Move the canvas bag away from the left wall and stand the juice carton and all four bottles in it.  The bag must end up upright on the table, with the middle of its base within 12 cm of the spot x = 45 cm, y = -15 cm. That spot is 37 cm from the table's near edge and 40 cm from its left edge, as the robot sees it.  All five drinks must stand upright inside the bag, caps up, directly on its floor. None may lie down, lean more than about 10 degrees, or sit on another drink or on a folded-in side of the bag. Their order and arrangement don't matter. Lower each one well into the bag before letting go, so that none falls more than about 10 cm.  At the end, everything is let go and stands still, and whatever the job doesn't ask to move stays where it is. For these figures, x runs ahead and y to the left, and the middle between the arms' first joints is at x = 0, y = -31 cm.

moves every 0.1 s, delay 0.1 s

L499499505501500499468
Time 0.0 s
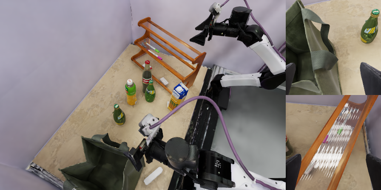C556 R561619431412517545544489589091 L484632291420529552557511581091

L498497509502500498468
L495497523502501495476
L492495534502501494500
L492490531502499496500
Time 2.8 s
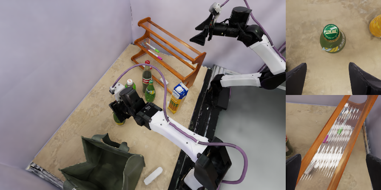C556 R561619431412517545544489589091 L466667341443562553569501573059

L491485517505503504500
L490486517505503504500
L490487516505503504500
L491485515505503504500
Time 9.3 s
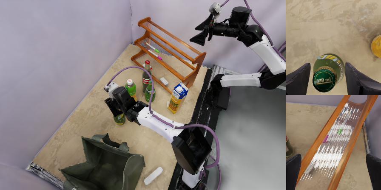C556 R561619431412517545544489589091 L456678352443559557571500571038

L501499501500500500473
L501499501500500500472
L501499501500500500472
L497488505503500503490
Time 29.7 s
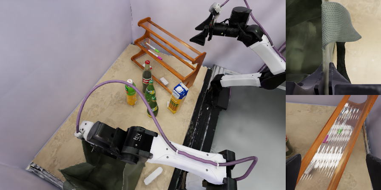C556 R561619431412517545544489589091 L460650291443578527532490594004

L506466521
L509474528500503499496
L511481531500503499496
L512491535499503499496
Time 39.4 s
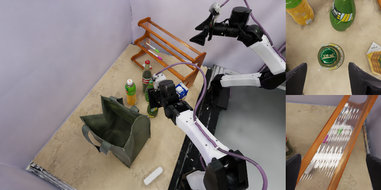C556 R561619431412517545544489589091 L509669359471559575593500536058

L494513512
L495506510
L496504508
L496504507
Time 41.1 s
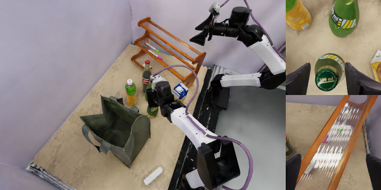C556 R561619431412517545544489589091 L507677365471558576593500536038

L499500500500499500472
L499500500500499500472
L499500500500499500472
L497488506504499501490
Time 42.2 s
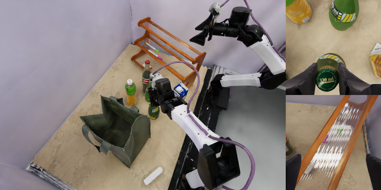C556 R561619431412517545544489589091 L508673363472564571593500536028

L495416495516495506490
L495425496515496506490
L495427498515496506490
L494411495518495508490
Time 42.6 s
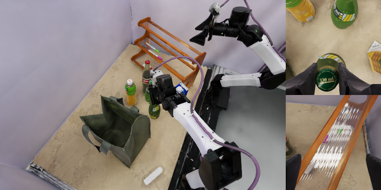C556 R561619431412517545544489589091 L508667361471565570593501538028

L494417497518495507490
L494422499518496507490
L495411492519495508490
L495420494518495507490
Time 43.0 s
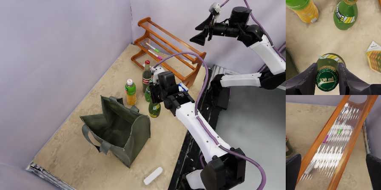C556 R561619431412517545544489589091 L508660359469564571592501539028

L495426496517496507490
L495413490519494508490
L495421492517495507490
L495425494517495507490
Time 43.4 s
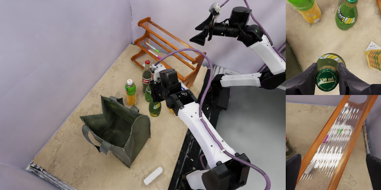C556 R561619431412517545544489589091 L508653356467563570591501541028

L496414488519494508490
L497423489518495508490
L497427490517496507490
L497415485519494508490
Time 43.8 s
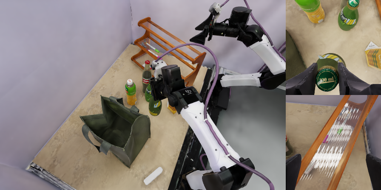C556 R561619431412517545544489589091 L508646354465562570590502543028

L497422487518495507490
L497427490517495508490
L497418485519494508490
L498427486517495508490
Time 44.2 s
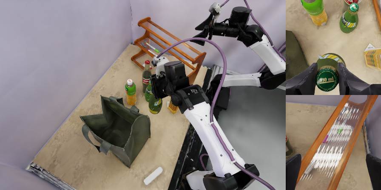C556 R561619431412517545544489589091 L508638352463560571589502545028

L498411479518493508490
L497421485518494508490
L498411479519493509490
L497428485517494508490
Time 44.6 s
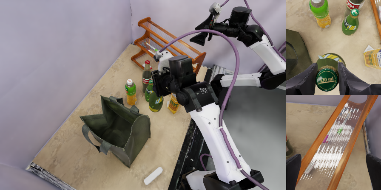C556 R561619431412517545544489589091 L508626348459556572588502548028

L497421479516492508490
L497420479516492508490
L497430483515493507490
L497430481516493508490
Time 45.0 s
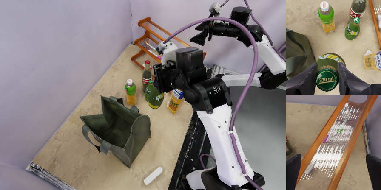C556 R561619431412517545544489589091 L507612344454551573586503552028

L499441482514494507490
L498443483513494506490
L498451487513495506490
L499459489513496506490
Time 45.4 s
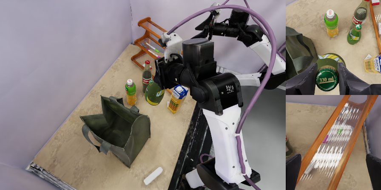C556 R561619431412517545544489589091 L507603341451548573584503555028

L500466491512497505490
L500467492512497505490
L499465493513497506490
L499463495514497506490
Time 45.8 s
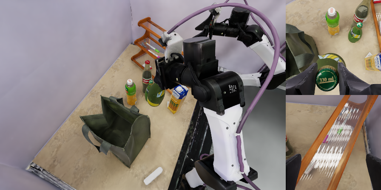C556 R561619431412517545544489589091 L507603340451550571583504555028

L498463496515497506490
L499467498513498506490
L499474499511499504490
L500480500508500503490
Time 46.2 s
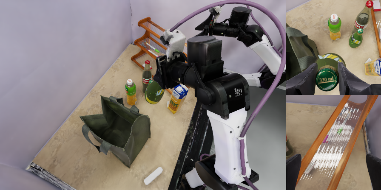C556 R561619431412517545544489589091 L506598338447544573582503558028

L500486501506500502490
L501492502504501501490
L501498502
L500502502
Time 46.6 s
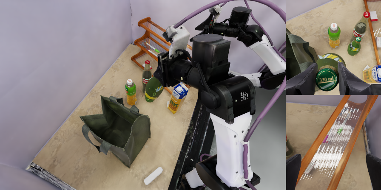C556 R561619431412517545544489589091 L506593338446537575581501558028

L501505503
L500508504
L500509504497501499490
L500507503
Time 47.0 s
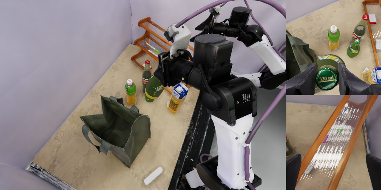C556 R561619431412517545544489589091 L506593338445536576581500558028

L501504502
hold
hold
hold
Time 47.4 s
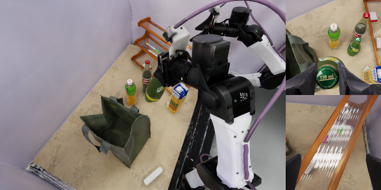C556 R561619431412517545544489589091 L506594338446537575581501558028

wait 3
L497501497499499500490
L494501494
L485501485499496500490
L476501476499493500490
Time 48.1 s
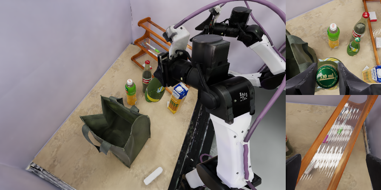C556 R561619431412517545544489589091 L506594338446537576582500558028

L468500467499490500490
L467497463500490501490
L471496464500492502490
L472498465499493502490
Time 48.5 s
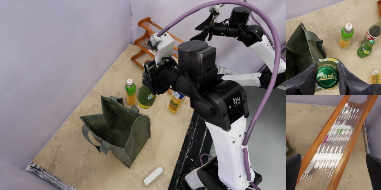C556 R561619431412517545544489589091 L495594330438538568574499568028

L473498467499494502490
L471498468500494501490
L480499479500497501490
L480498479500497501490
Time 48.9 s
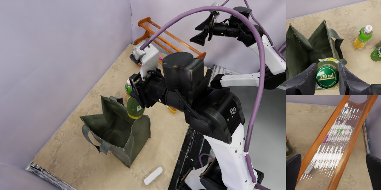C556 R561619431412517545544489589091 L485595318430538561565499576028

L479497479500498502490
L476496476500497501490
L471498475499495502490
L472500479498496501490
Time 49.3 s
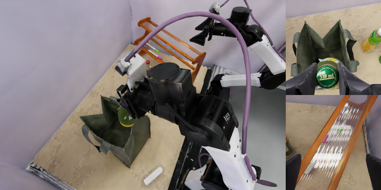C556 R561619431412517545544489589091 L478595310426538555560499580028

L473509492497499498490
L473516501496500496490
L473526509495502493490
L473531514494503491490
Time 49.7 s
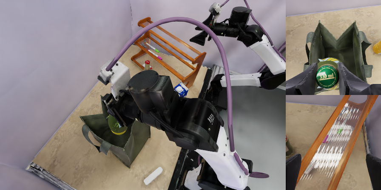C556 R561619431412517545544489589091 L469598306424542550555500583028

L475530512494502492490
L473534512493502492490
L475534511493502492490
L478531509494501493490
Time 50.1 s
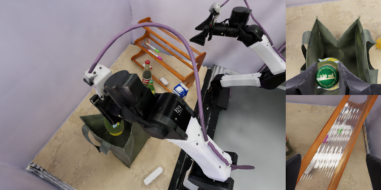C556 R561619431412517545544489589091 L462607310429551549556499583028

L477538509494501493490
L478544509495501493490
L481541506495501494490
L485540504497501497490
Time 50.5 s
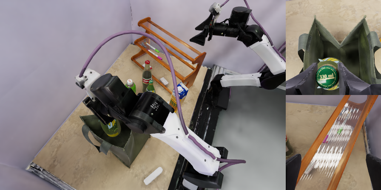C556 R561619431412517545544489589091 L455619314433558547557499582028

L487535502
L489529501
L493526499
L494521499501501505490
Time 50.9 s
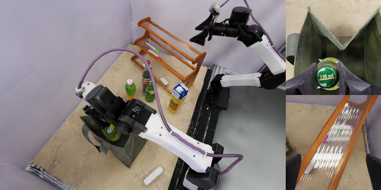C556 R561619431412517545544489589091 L450635316437563545557498582028

L497513497502501506490
L496517497501500504490
L494521499501500504490
L495517498501500503490
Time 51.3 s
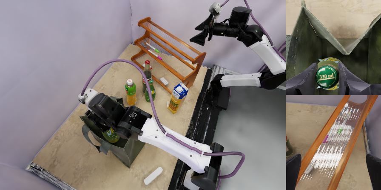C556 R561619431412517545544489589091 L448645317436562545557499582028

L494522499
L492523501
L492515501501500503490
L491519502
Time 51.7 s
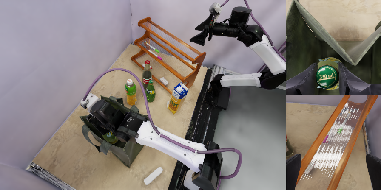C556 R561619431412517545544489589091 L446655318435561546557499582028

L488523504
L485529506
L484537506
L485539506
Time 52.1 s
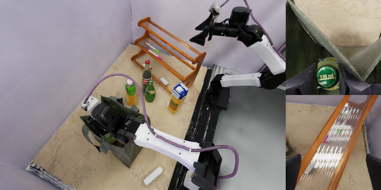C556 R561619431412517545544489589091 L443660320433558547557499582028

L488536505498500498490
L492526503
L494520502
L495517502
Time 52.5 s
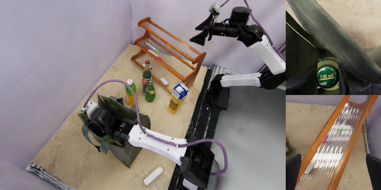C556 R561619431412517545544489589091 L440670322434559547557499582028

L496517501
L498519500498500498490
L499520499497500497490
L500519499497500497490
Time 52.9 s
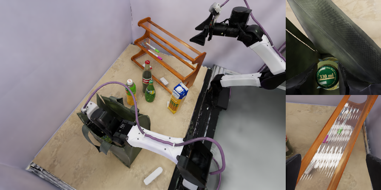C556 R561619431412517545544489589091 L438672322433557547557499582028

L500518499497500497490
L501519499497500497490
L501518498497500497490
L502516498497500497490
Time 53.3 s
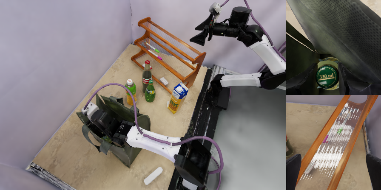C556 R561619431412517545544489589091 L437675323433557547557499582028

L502514498497500497490
L502511498497500497490
L502510498497500497490
L502511497497500497490
